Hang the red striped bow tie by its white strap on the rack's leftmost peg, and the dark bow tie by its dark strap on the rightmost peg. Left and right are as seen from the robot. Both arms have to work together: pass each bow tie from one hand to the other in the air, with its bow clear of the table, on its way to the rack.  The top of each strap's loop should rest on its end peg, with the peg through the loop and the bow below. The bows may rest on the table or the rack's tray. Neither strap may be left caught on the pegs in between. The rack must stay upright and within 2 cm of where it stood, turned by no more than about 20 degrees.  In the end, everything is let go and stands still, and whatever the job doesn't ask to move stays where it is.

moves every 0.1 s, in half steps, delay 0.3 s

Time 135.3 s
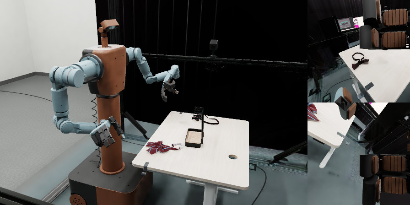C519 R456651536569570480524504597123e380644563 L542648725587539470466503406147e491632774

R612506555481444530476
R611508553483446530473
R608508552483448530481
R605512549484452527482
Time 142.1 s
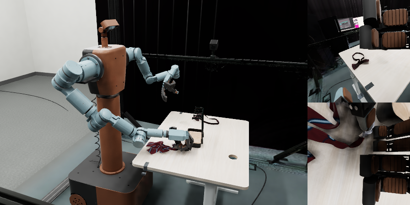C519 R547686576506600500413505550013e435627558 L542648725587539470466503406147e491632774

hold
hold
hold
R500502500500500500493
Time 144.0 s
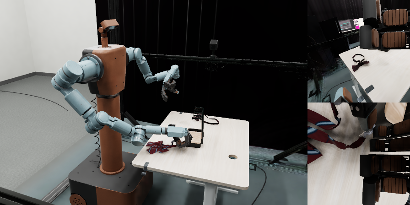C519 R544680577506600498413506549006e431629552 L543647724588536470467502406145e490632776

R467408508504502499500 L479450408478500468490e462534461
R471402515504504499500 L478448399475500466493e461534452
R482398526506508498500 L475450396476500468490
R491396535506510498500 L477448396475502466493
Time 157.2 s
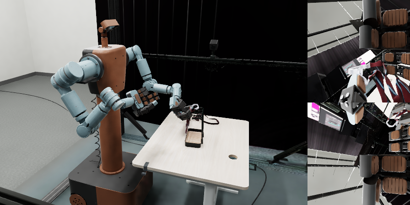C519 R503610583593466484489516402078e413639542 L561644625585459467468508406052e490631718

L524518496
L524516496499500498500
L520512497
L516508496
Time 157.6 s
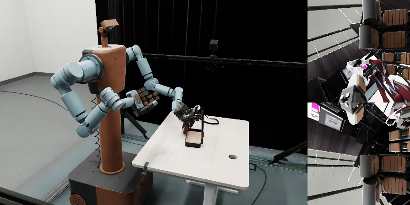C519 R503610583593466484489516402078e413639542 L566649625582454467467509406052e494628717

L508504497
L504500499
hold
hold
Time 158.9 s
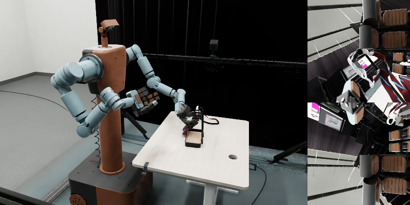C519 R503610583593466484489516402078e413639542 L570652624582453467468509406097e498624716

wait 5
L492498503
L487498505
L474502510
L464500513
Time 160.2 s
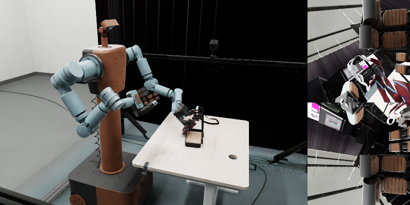C519 R503610583593466484489516402078e413639542 L565651625582453468468508406102e492629718

L504468592504512545500
L513462602505514554500
L520462597503510554500
L521466588501504555500
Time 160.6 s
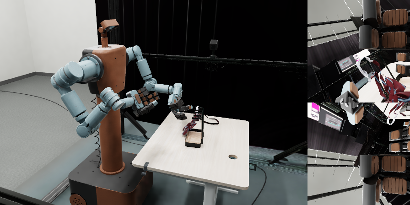C519 R503610583593466484489516402078e413639542 L558647639589476461460500408103e493633727

L520478572498492552500
L519486557496482548500
L513500542495472544500
L515504531494462543500
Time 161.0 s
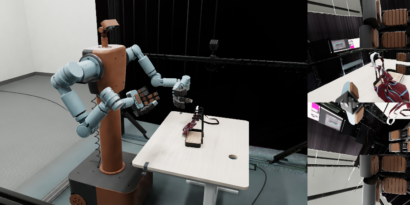C519 R503610583593466484489516402078e413639542 L561640659589515457459484410103e505626734

L511510526494460543496
L511510524493462541500
L511510524494462543500
L513510523494460543500
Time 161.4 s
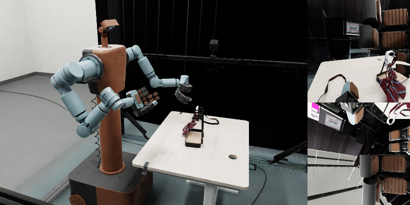C519 R503610583593466484489516402078e413639542 L565640668586546476489472405103e502630735

L513508523493460541500
L511510524496460542500
L511510524496460542496
L513508523493460541495
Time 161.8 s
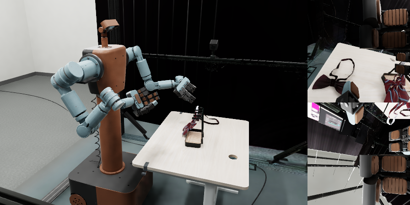C519 R503610583593466484489516402078e413639542 L567642673570571498527470409100e493635730

L513508523493460541500
L513508523496462542500
L513510523496462542500
L513510523495460540500
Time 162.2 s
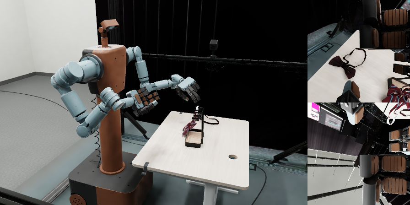C519 R503610583593466484489516402078e413639542 L570644678545588511558480421095e488637726

L518516521497460537500
L523522517500460534500
L529536511501458527495
L535546509504456522495
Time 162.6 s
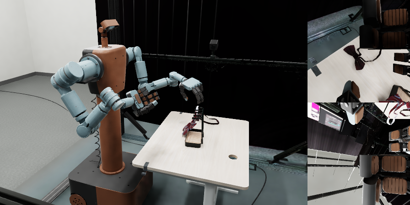C519 R503610583593466484489516402078e413639542 L572647684506599516584504446095e485635718

L532552501506462517500
L533550497509466512500
L524540496505474509500
L518526496502484506500
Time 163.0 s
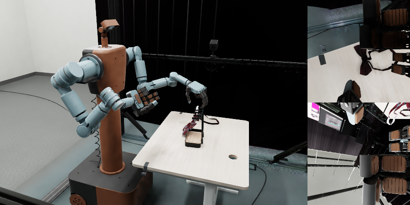C519 R503610583593466484489516402078e413639542 L578654687483597515594521472089e484632711

L510514498501492502500e499502504
L502504499e500508511
hold
hold
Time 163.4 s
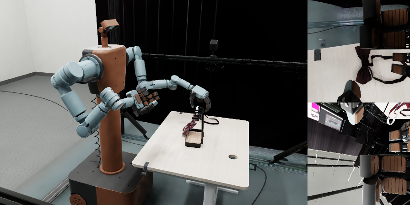C519 R503610583593466484489516402078e413639542 L584663687473595515596528492089e483628704

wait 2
L497510499
L495518498
L489536493
L485550493501500502500
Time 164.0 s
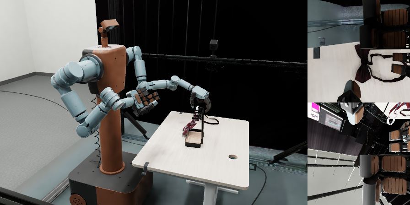C519 R503610583593466484489516402078e413639542 L584663686473595514596528493089e482629705

L485552495
L490548497
L494536500
L494526500
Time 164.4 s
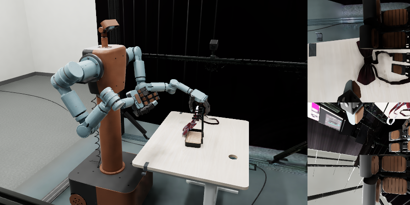C519 R503610583593466484489516402078e413639542 L582671685473595514596528493089e479631707

L487514505
L477506508
L464504513
L454504513
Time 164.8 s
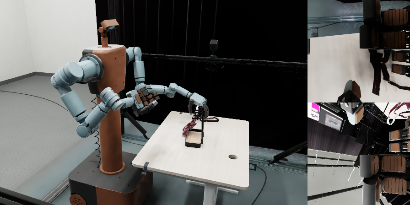C519 R503610583593466484489516402078e413639542 L581677684473595514596528493089e478633709

L447502513
L445502512
L445502512e446516515
L445502512e446516522
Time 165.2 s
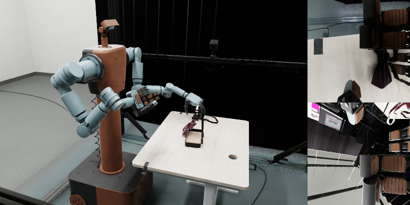C519 R503610583593466484489516402078e413639542 L575678688473595515596528494090e471636710

L443504512
L443504514
L445502512
L445502512
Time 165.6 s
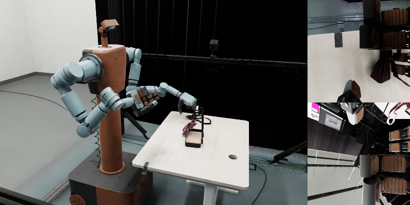C519 R503610583593466484489516402078e413639542 L562678690473595515596528494090e459638712

L449502512e448508527
L453502511e452508532
L473496508
L491490499
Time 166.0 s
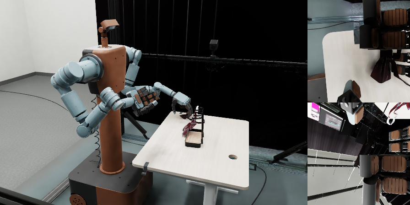C519 R503610583593466484489516402078e413639542 L550678693473595514596529493090e448639714

L514472491
L527458486
L546454475495506493476e547510506
L558458466491512486476e555518529
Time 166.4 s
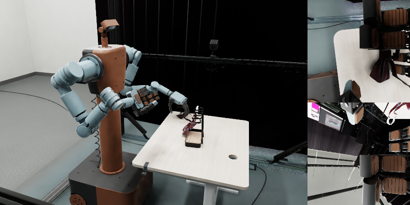C519 R503610583593466484489516402078e413639542 L546677693472595515596529493090e444640717

L572468463491518480467
L582474455487520477471
L582490457486520479490
L581504460485520482500
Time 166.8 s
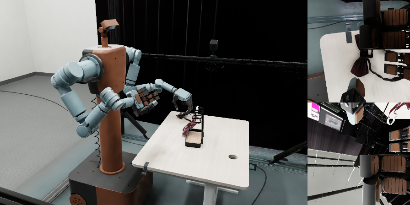C519 R503610583593466484489516402078e413639542 L556668687479597512597522486050e454641718

L580512462486520484500
L576514464486520486500
L556510471488514491500
L535504479490508495500
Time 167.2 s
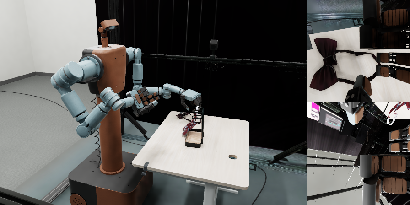C519 R503610583593466484489516402078e413639542 L573667678497600504595504470027e470643727

L516502490495504498500
L505498496
hold
hold
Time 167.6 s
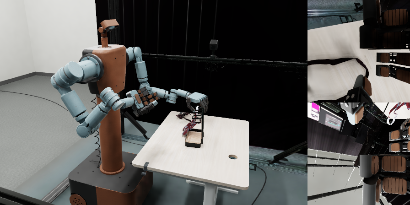C519 R503610583593466484489516402078e413639542 L584669673504600497592495461027e482639727

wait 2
L504508494
L510516488500498500500
L519528476500496500500
L526538465500496500500
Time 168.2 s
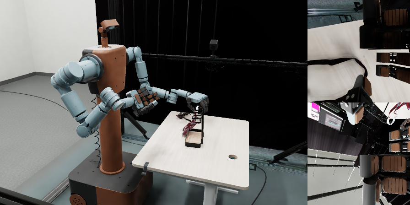C519 R503610583593466484489516402078e413639542 L584669673504600497592495461027e483638726

L522540467
L516538473496496501500
L508526487
L500516494
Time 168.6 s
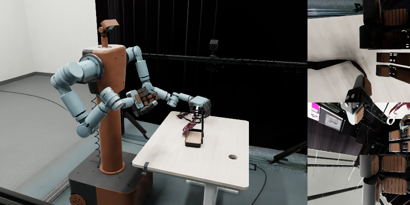C519 R503610583593466484489516402078e413639542 L589676669505600499593495463028e488634721

L500508500
hold
hold
hold
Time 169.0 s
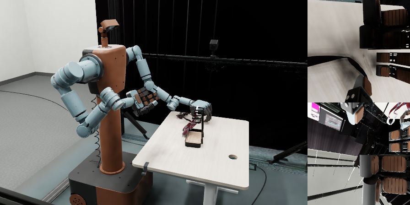C519 R503610583593466484489516402078e413639542 L590682666505600497594495465028e492630718

L502502499
L500504500
L500506500
L500506500
L500504500
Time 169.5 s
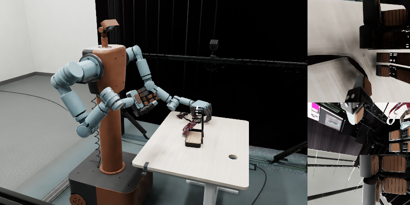C519 R503610583593466484489516402078e413639542 L590682666504600497594495465028e493630717

hold
L500504500
L500504500
L500504500
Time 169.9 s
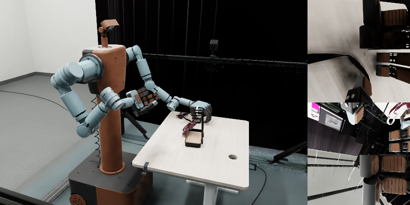C519 R503610583593466484489516402078e413639542 L590683666504600497594495465028e493630717

L502504499
L502506499
L500506500
L500504500
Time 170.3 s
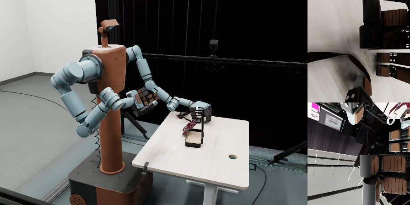C519 R503610583593466484489516402078e413639542 L590684665504600497593495465028e494629717

L500504500
L500506500
L500500500
L500500500
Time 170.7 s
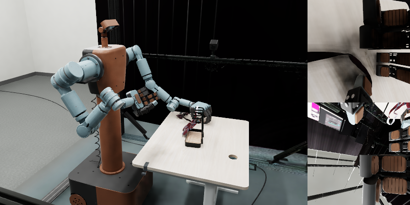C519 R503610583593466484489516402078e413639542 L590684665504600496593495465027e495629717

hold
L500500500
hold
hold
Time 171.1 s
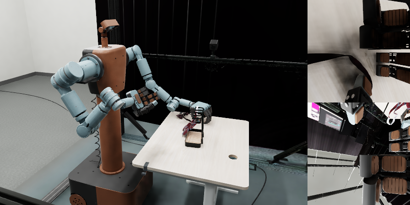C519 R503610583593466484489516402078e413639542 L590685665505600496594494465027e495628717

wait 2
L500500500500500500488
L500500500500500500488
L500504500
L500508500
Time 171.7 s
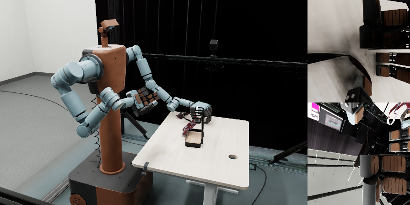C519 R503610583593466484489516402078e413639542 L590684665505600496594494465027e495628717

L500506500500500500492
L500504500500500500492
hold
hold
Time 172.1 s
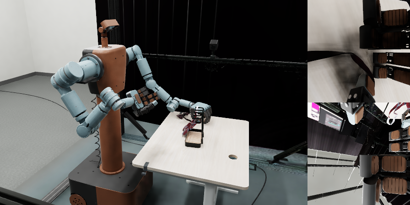C519 R503610583593466484489516402078e413639542 L590686665505600497593494465010e496628717

hold
hold
hold
hold
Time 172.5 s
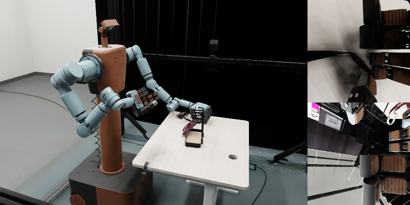C519 R503610583593466484489516402078e413639542 L590686665504600497593495465004e497628717

L498494501
L498488501
L493476505
L490464508
L484446510
L483432512
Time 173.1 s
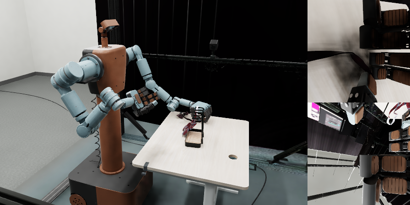C519 R503610583593466484489516402078e413639542 L591684667505600497594495465004e494629718

L480420516
L478410516
L481404511
L482400504
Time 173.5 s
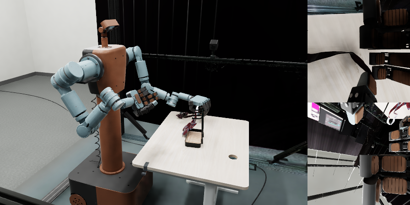C519 R503610583593466484489516402078e413639542 L587670668504600495593495465004e485636720

L485394495503504497500
L489390487503504497500
L494386477503504497500
L494384466501506497500
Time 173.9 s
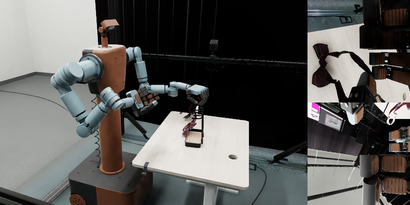C519 R503610583593466484489516402078e413639542 L583652669503600495594496465004e481639725

R503498503 L493384462499506498500
R507498508501502502500 L495384462499504498500
R520492520501508502506 L493396451501504497500
R529486532499512503506 L489408440499504496500
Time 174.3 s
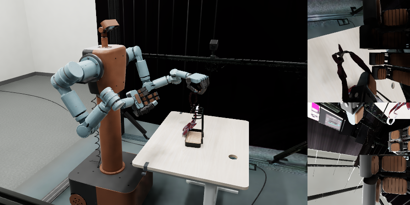C519 R504610583593465484489516402078e413639543 L580627663503600497592496460004e489634721

R542480551499518503512 L485426424
R554474561499522503510 L486440414
R560468572499524503515 L482454404
R563466575499526503511 L480462399
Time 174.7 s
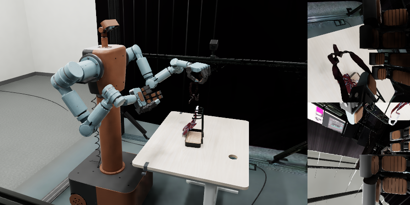C519 R509609588592468477481515403084e416638547 L578607652504600497591495458004e495623710

R563466579501526502515e543476595 L481466401
R563466579501526502511e541470589 L483468406
R563466579499526503515 L485474424
R564468577497526503511 L487478441e509472490
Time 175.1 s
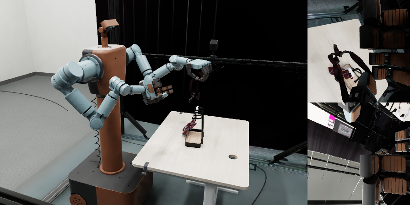C519 R522603602586471459461514409101e425635562 L575598632504600497591495458004e493614698

R561468574499524503513 L491486465e519486506
R555470569499524503510e544442546 L499494485
R543476555499518503509e546448509 L501498496
R535478538496512499506
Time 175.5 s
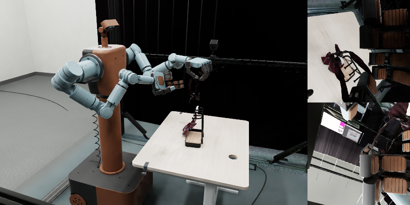C519 R535598615578474443444512418117e433628579 L571593617502600495590496457004e491606692

R520488520497508499500 Le518502515
R509492512 Le522504520
R503498503 L503502503
hold
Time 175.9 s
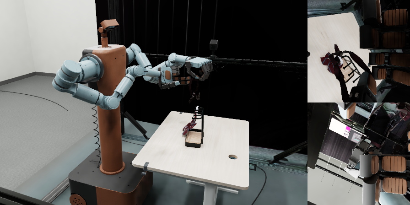C519 R545593627569476432432510427129e441617585 L571592615503600495590495457004e493606693

hold
hold
hold
hold
